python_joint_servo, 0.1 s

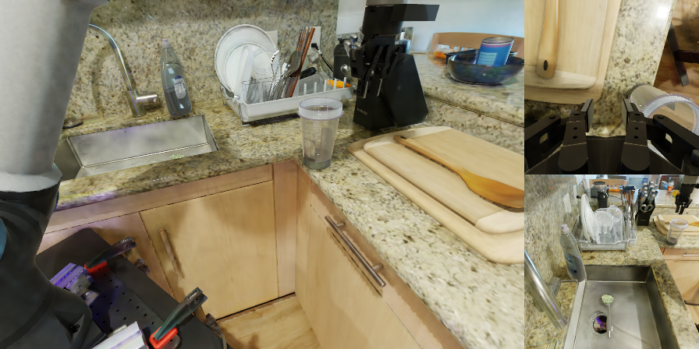R joints -210 -57 61 -90 -90 85, 679 -242 341, -6 3 -100, -90 43 6, 33. Camera 64 -405 509, 66 52 -54, 59 -81 -6
arm.servo_j([-3.670, -0.987, 1.057, -1.572, -1.574, 1.483])
arm.gripper.move(0.033)

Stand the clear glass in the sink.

arm.servo_j([-3.595, -1.081, 1.125, -1.519, -1.579, 1.478])
